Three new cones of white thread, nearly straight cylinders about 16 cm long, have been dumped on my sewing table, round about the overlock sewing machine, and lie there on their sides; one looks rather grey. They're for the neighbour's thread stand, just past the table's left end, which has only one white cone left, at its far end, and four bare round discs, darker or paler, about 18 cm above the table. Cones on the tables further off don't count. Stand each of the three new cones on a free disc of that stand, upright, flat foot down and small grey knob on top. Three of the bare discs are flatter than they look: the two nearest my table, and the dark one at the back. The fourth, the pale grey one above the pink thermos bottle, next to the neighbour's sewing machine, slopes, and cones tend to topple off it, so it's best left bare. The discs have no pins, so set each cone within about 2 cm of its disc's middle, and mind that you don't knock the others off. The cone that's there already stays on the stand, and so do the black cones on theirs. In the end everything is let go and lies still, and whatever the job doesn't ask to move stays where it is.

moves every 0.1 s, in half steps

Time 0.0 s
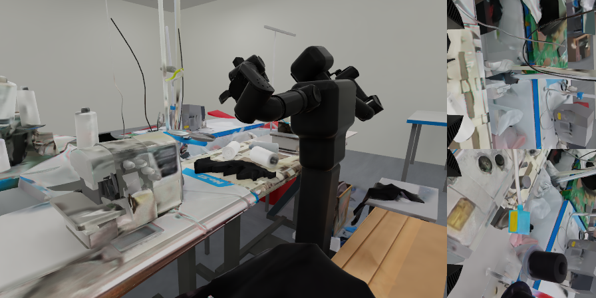C515 R645530682421560511513499599094e711543616 L505529554445557561575501566095e523516439

L491496516499502509500
L480490532498504520500
L472488554496510534500
L469488568495512541500
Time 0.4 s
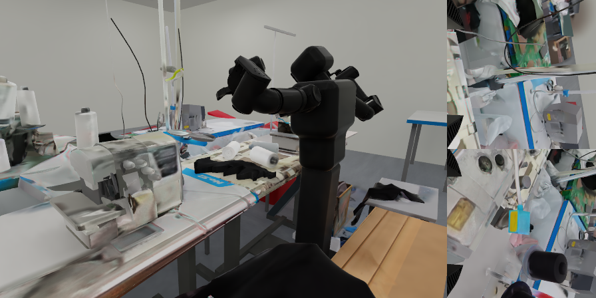C515 R645530682421560511513499599094e711543616 L499525562438546564576516563095e521509443

L474492575495514545500
L478496575495514548500
L486500571498516548500
L494504567499516546500
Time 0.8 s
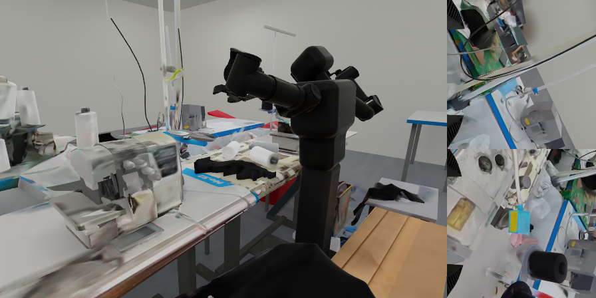C515 R645530682421560511513499599094e711543616 L494521577432521570571544555095e516498453

L503506558501514547500
L509508553502514548500
L518512544504516547500
L519516538503516544500
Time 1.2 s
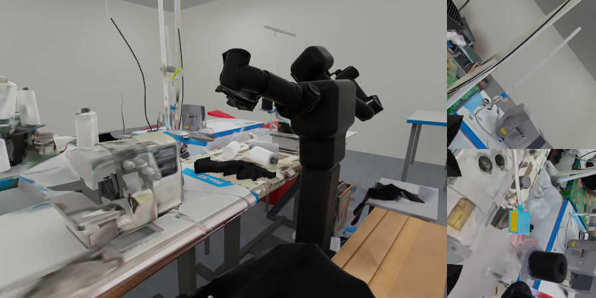C515 R645530682421560511513499599094e711543616 L497519588437493578556566551095e511496463

L521516532505514545500
L524514532506514546500
L529516528506516546500
L529516525506516546500
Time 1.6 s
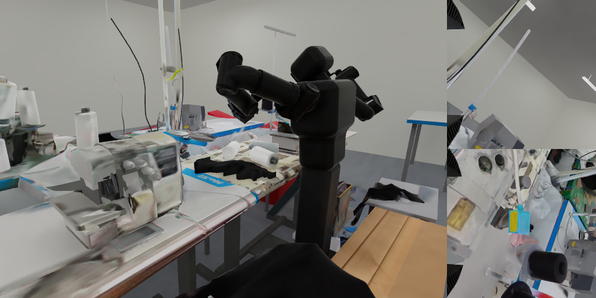C515 R645530682421560511513499599094e711543616 L503519594454468583535579550095e507498472

L529518521508516547500
L532518518509516550500
L534522514509516550500e486526534
L534520514509516550500e486530530
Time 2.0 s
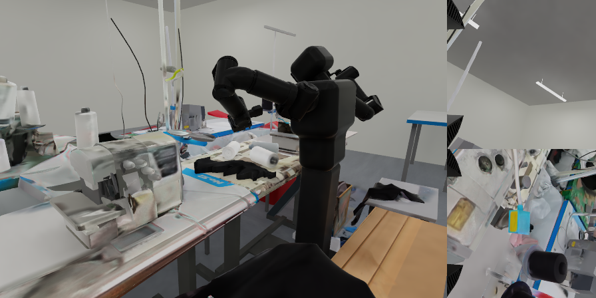C515 R645530682421560511513499599094e711543616 L511521598480448583510583554095e504500481

L534522512509516550500
L537520509511518554500
L536524508508518555500
L536524508508516555500e495518521
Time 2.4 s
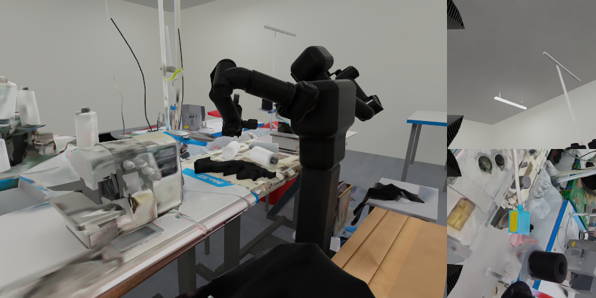C515 R645530682421560511513499599094e711543616 L520524599514441579486578561095e503501489

L538522505509518556500e495524514
L532524503511518554500
L534524504512518555500
L535526503512518555500e500502527
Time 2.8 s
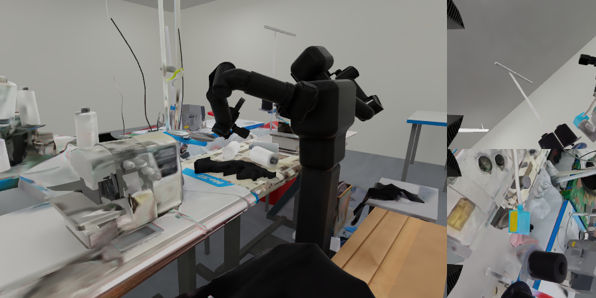C515 R645530682421560511513499599094e711543616 L529528600548447570467563570095e503502495

L533528502509518556500e501504520
L529530501511518554500
L530530502512520555500
L529532501511520557500
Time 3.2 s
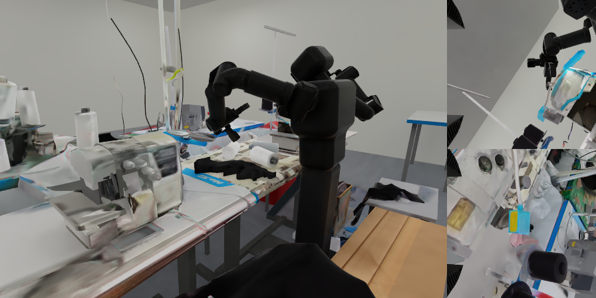C515 R645530682421560511513499599094e711543616 L536535599575467557457541580095e504501501

L526534501512520555500e506488526
L526538501512520555500e506490526
L522542503513520554500
L524544505512522555500
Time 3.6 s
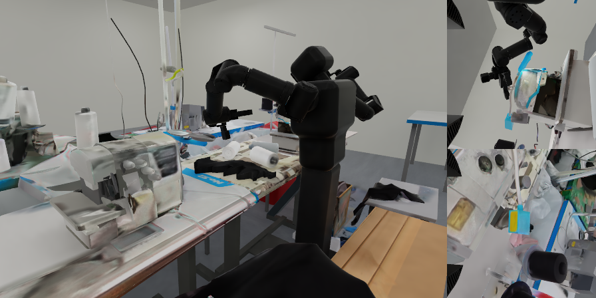C515 R645530682421560511513499599094e711543616 L542544599591496542459516590095e506498508

L520550507512524555500
L520552507513524554500
L519556508513524554500
L517556507513526554500
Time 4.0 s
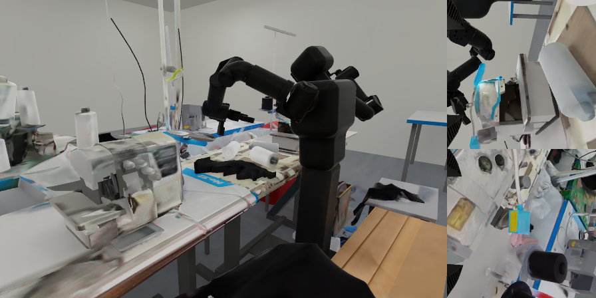C515 R645530682421560511513499599094e711543616 L547555600592529526474494596095e510493518

L515556510513526554500
L511556513513526554500
L511556513515528552500e527482539
L510556514513530551500e526484533
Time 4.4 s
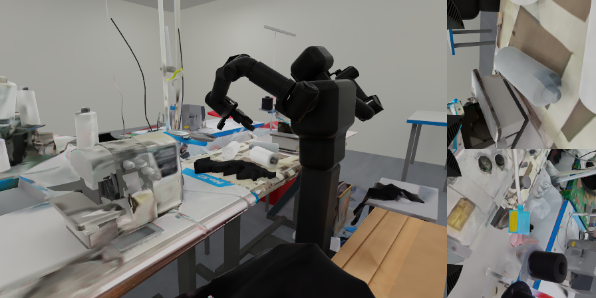C515 R645530682421560511513499599094e711543616 L550568602579560513500479598095e517488528

L511554520514528549500
L512556518513530551500
L507548515510528544500
L502540514509524539500e518490516
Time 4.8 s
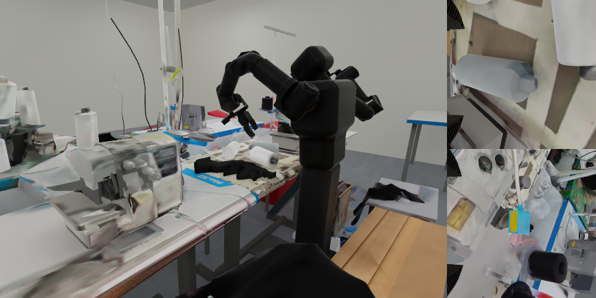C515 R645530682421560511513499599094e711543616 L551580604556583505528476593095e525484536

L501528513509518529500e500498497
L511514515508512516500
L507510507503506510500
L503504502
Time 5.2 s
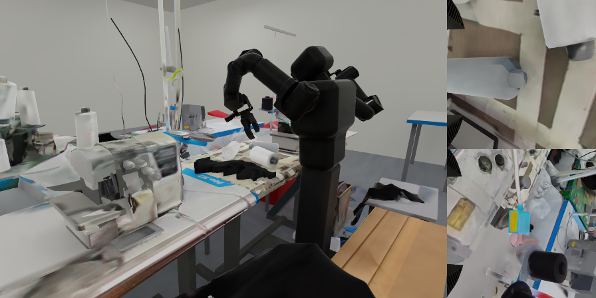C515 R645530682421560511513499599094e711543616 L552583606546589504537476590095e526483536

Le493504495
Le492506494
hold
hold
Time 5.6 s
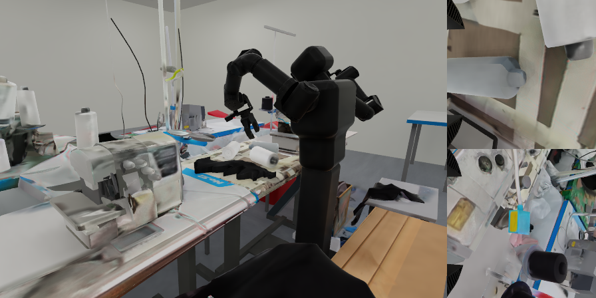C515 R645530682421560511513499599094e711543616 L552583607546589505537476590095e525484536

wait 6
L509516504
L519532508502500501500
L533554509e491534513
L539566511500502503500e487546515
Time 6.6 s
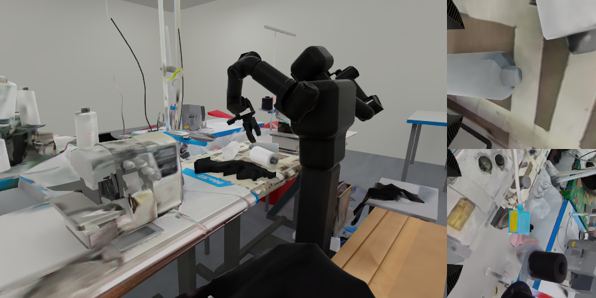C515 R645530682421560511513499599094e711543616 L555591608544590505538476589095e525487538

L544564507
L539556503
L523542502e485540504
L516532502e477540494
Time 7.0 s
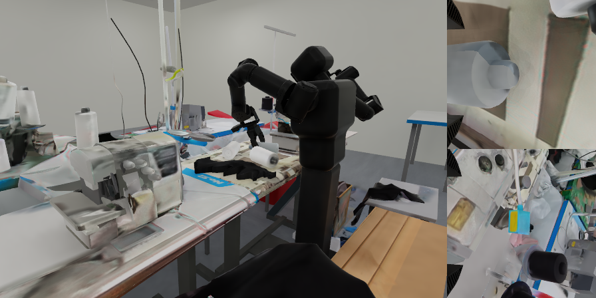C515 R645530682421560511513499599094e711543616 L561601609543590505539477589095e523494541

L513514502501498496460
L510504500500500497460
L499498502500500500460
L499498502502500501460
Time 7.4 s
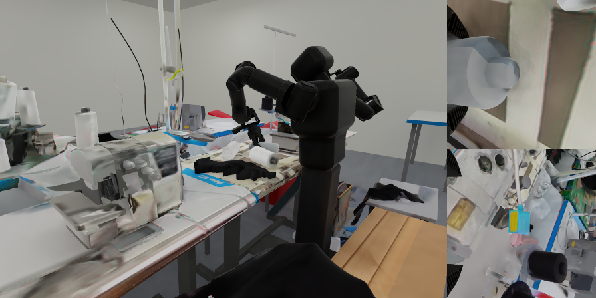C515 R645530682421560511513499599094e711543616 L562602609545589505538476589066e521497540

L499498502502500501460
L499498502500500500460
L499498502500500500460
hold
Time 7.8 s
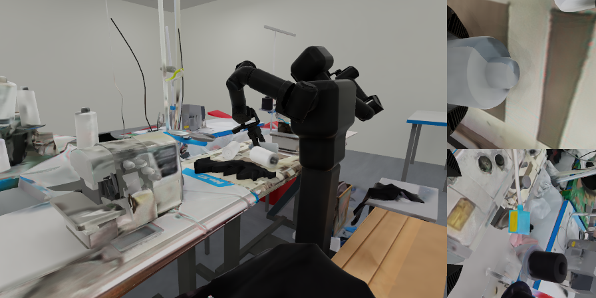C515 R645530682421560511513499599094e711543616 L562602609544589505538476589066e521497540

hold
hold
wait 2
L502482501
L504466501502504501490
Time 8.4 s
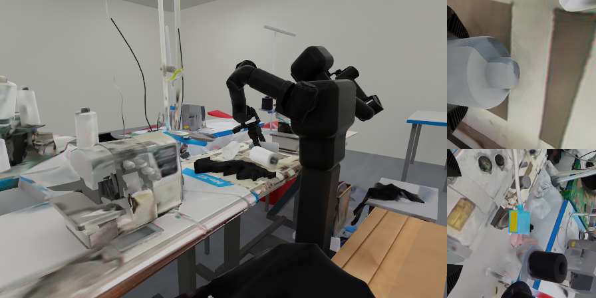C515 R645530682421560511513499599094e711543616 L563600609544589505539476589066e520496538

L492448494497486490490
L478440487493468478490e448504429
L462444478492456470490e434516409
L473446476491452461490
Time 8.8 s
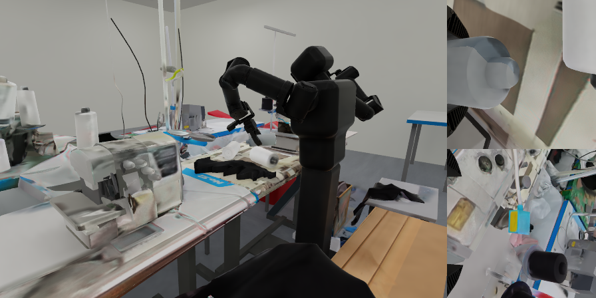C515 R645530682421560511513499599094e711543616 L558589606557581513512476596066e513495526

L470452469488452462490
L460452469488452465490
L459452468488452465490
L460452469489452463490
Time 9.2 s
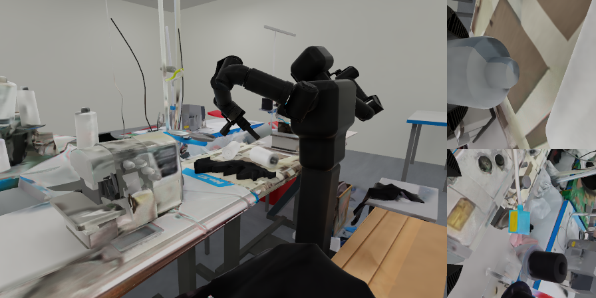C515 R645530682421560511513499599094e711543616 L551578601570565530473486595066e506496508

L458452465488452462490
L457452467488452462490
L455452466488452462490
L457452464488452462490
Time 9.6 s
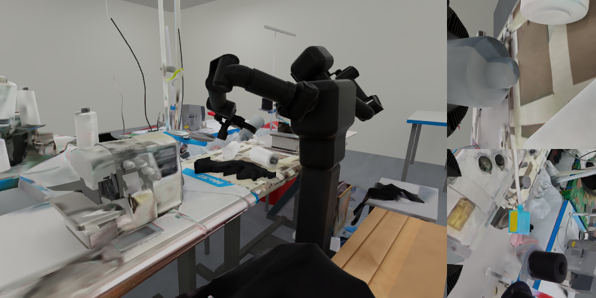C515 R645530682421560511513499599094e711543616 L542569594572549550440507579066e505497489

L455452463491454461490
L455452463491454461490
L452454461489454460490e522508403
L453452459491454461490e529512403
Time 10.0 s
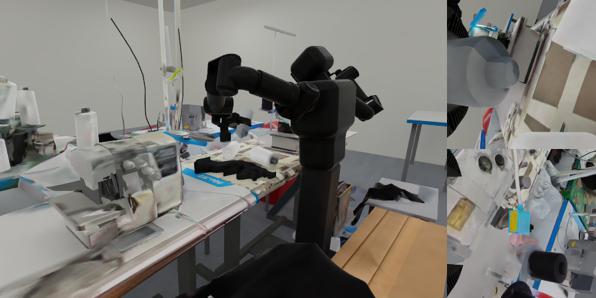C515 R645530682421560511513499599094e711543616 L532559587563534570422533554066e508500469

L448454459491454461490
L448452456492456460490
L448454453493456461490
L444454451493454461490
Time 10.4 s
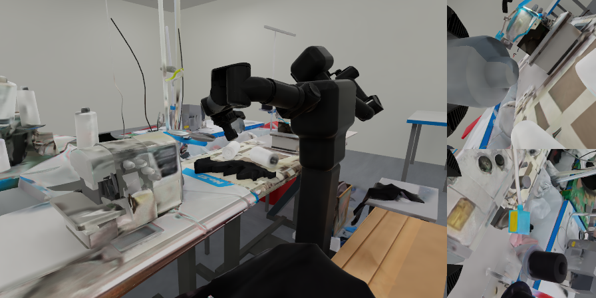C515 R645530682421560511513499599094e711543616 L521551578544524586423559523066e516511449

L444454448496456458490
L442452444499458460490
L434454441499456460490
L429454437500456458490
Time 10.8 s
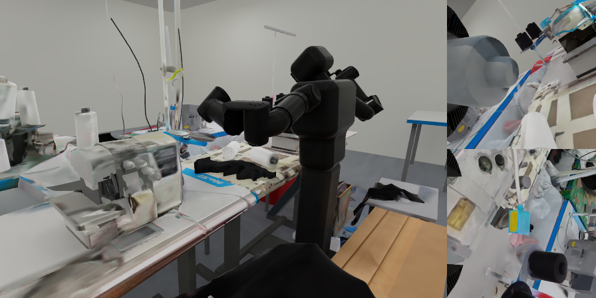C515 R645530682421560511513499599094e711543616 L509544566521518596441581498066e530536437

L428462432500456458490
L427472426500456458490
L427474424498458457490
L422476423498458457490
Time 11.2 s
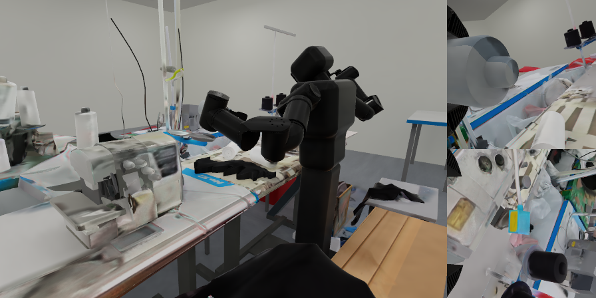C515 R645530682421560511513499599094e711543616 L496538554500517599468593484066e541546432

L421478422501460457490
L422482420501460457490
L416482418500460456490
L415482420501464457490
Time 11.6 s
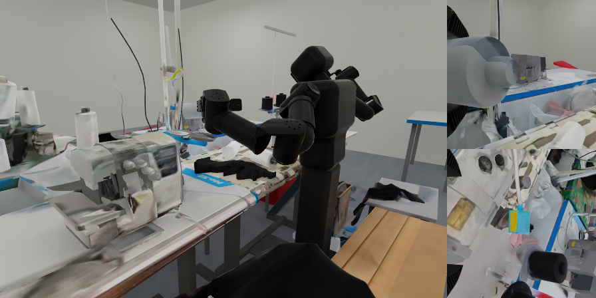C515 R645530682421560511513499599094e711543616 L478533536476522594510597480066e550546428

L411482425503466458490
L409486428503466458490
L403486436504468456490
L395486440505470455490
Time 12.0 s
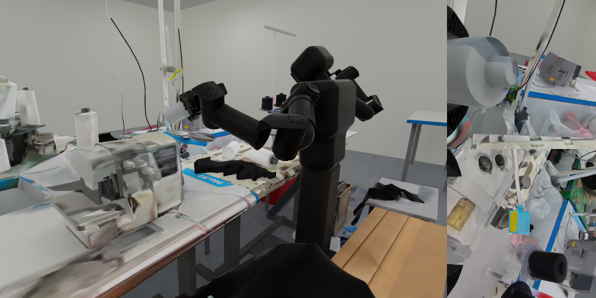C515 R645530682421560511513499599094e711543616 L459531522463530588545589489066e548542427

L388488455509474453490
L384490467510474451490
L385500479513476448490
L388506489515478447490
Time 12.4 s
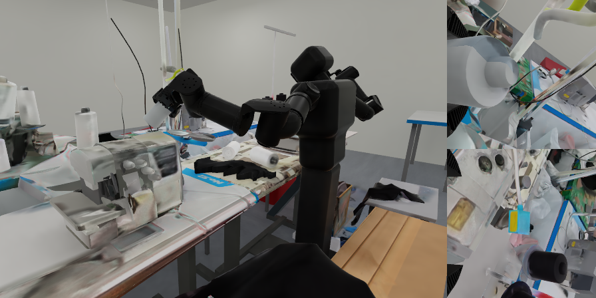C515 R645530682421560511513499599094e711543616 L436530517461537584575566506066e536532431

L396520502515480447490
L405526513517480448490
L425532526515482452490
L442534530510484458490
